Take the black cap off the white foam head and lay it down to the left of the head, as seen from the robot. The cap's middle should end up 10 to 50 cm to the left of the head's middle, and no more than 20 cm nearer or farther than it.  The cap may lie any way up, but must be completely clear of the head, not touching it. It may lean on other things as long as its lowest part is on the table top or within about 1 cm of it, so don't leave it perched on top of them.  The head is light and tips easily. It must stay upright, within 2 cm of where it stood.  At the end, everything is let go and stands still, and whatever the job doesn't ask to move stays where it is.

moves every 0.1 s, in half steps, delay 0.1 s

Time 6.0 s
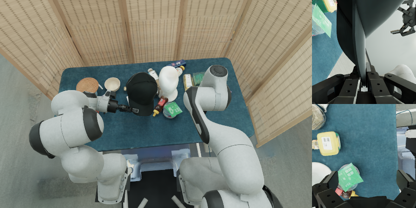C562 R562729367500600504500504400085e562649245 L474748364598519490515405474004e431643301

L476618476485482505496
L494620495492490501496
L502616502496494500496
L503588508
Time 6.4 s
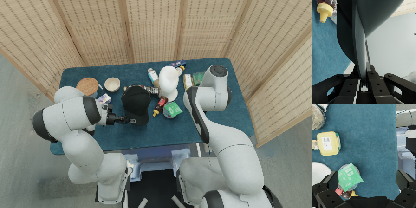C562 R562729367500600504500504400085e562649245 L469772359598521499521403485004e427648315

L501566506
L500530504
L500516502
L502504502
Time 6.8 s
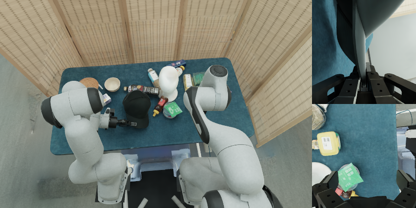C562 R562729367500600504500504400085e562649245 L469785359598521499521403486004e424656329

hold
hold
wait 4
L500502498497500510514
L500502498494500518510
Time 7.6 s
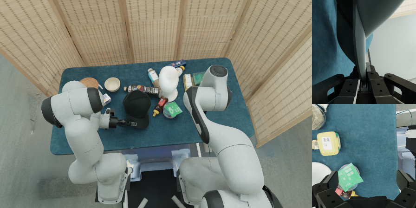C562 R562729367500600504500504400085e562649245 L469785359598522499521403486004e425656328

L502502496493502531523
L504506496490504537514
L505512494488504541524
L505512494488504541516
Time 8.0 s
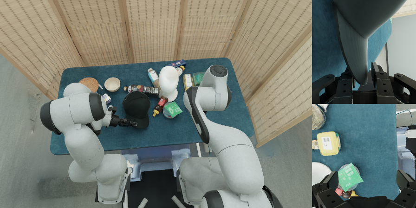C562 R562729367500600504500504400085e562649245 L469787359590543496542410491027e430650319

L501516494490504541520
L504516496490504541511
L504520496488502541521
L504522496490502541512
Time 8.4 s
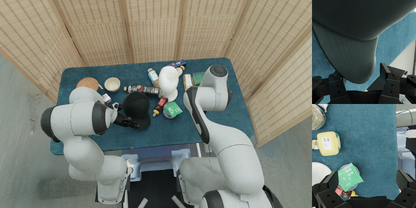C562 R562729367500600504500504400085e562649245 L469791359573567490567426496049e436645309

L503522494490504541520
L501522494488504541512
L498522498488504539518
L496520500490502535511
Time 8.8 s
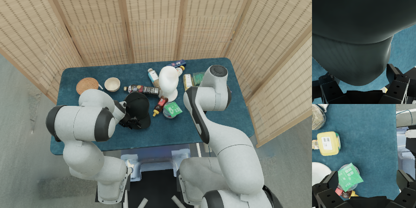C562 R562729367500600504500504400085e562649245 L470796358550585482586449499068e440644306

L474510499496500520508
L456498500499500506500
L440474498
L442458496
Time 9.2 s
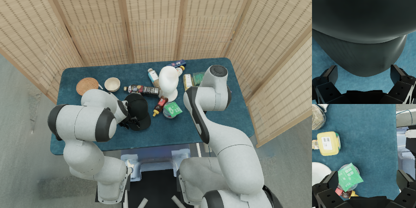C562 R562729367500600504500504400085e562649245 L464797358540590480591459500078e441644305

L450432499500500500507
L448420497498500500507
L448414495498500500505
L448420495
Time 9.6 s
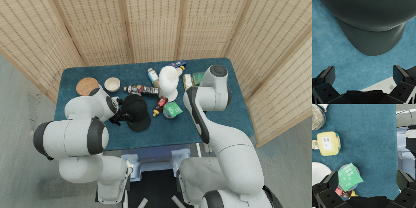C562 R562729367500600504500504400085e562649245 L453783359540589480591459499085e436641291

L464446496
L478466498
L494488497
L498496498
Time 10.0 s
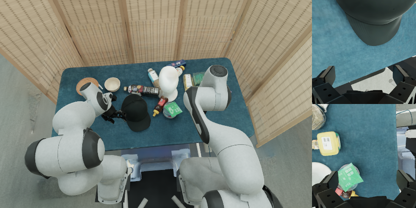C562 R562729367500600504500504400085e562649245 L447773358540589479591459499085e435640281

hold
hold
hold
hold
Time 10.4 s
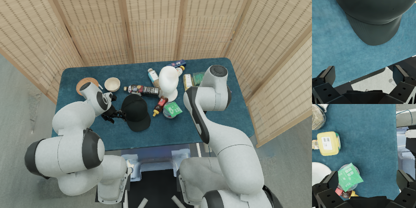C562 R562729367500600504500504400085e562649245 L446773358540589479591459499085e435640280

hold
hold
hold
hold
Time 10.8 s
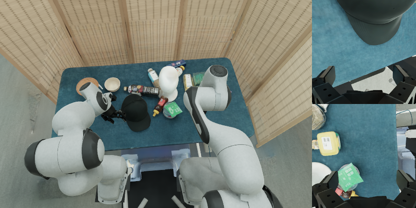C562 R562729367500600504500504400085e562649245 L446773358540589479591459500085e435640280

hold
hold
hold
hold
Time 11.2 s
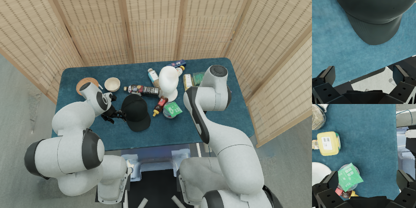C562 R562729367500600504500504400085e562649245 L446773358540589479591459500085e435640280

done
